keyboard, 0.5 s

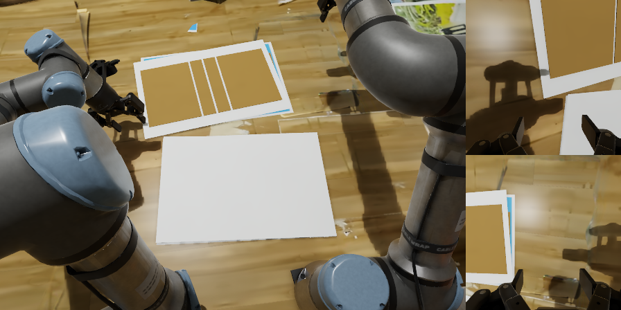R 312 650 798, -12 99 -3, 97 13 22, 80. L -283 768 491, 36 93 -4, 93 -35 13, 80. Camera 852, 1 89 46, 100 -1 0

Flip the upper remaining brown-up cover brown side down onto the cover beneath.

L> d10 f39 w97 i2 q5 j8
